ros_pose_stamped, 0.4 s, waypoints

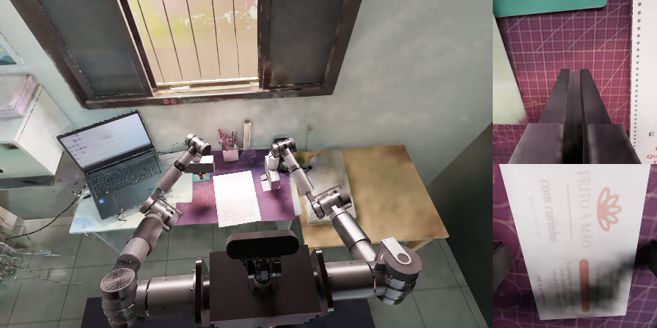R 589 -128 13, 0 1 -100, 100 9 1, 73. L 613 227 92, 0 0 -100, -6 -100 0, 0. Camera -159 38 1314, 56 -3 -83, -8 -100 -2
right_pose: {position: {x: 0.5895, y: -0.1276, z: 0.0132}, orientation: {x: -0.673, y: -0.740, z: -0.004, w: 0.001}}
right_gripper: {position: 0.0732}
left_pose: {position: {x: 0.6126, y: 0.2275, z: 0.0922}, orientation: {x: 0.999, y: -0.032, z: 0.000, w: 0.001}}
left_gripper: {position: 0.0000}

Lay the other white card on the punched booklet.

right_pose: {position: {x: 0.5894, y: -0.1276, z: 0.0132}, orientation: {x: -0.674, y: -0.739, z: -0.004, w: 0.001}}
right_gripper: {position: 0.0635}
left_pose: {position: {x: 0.6126, y: 0.2273, z: 0.0922}, orientation: {x: 0.999, y: -0.033, z: 0.000, w: 0.001}}
left_gripper: {position: 0.0003}
